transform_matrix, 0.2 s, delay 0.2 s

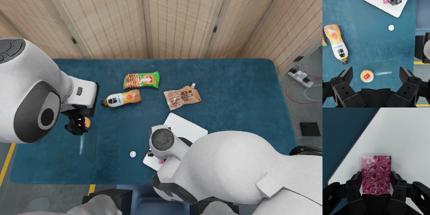R 262 -6 29, 1 0 -100, 22 -98 0, 51. L 332 245 317, 0 -3 -100, -100 0 0, 85. Camera 156 -12 867, 37 3 -93, 5 -100 -1
right matrix: 0.976 0.219 0.006 0.262 0.219 -0.976 -0.002 -0.006 0.005 0.004 -1.000 0.029; gripper: 0.051
left matrix: 0.001 -1.000 -0.004 0.332 -1.000 0.000 -0.031 0.245 0.031 0.004 -0.999 0.317; gripper: 0.085

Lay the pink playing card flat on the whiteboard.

right matrix: 0.976 0.216 0.005 0.256 0.216 -0.976 0.001 -0.012 0.005 0.000 -1.000 0.024; gripper: 0.011
